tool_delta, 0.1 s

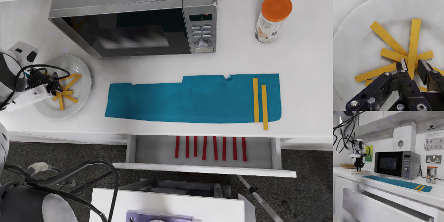R -536 676 242, 0 100 0, -95 0 -32, 24. Camera 714, -19 96 22, 98 20 0

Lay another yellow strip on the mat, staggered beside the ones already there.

R500501510500500500501
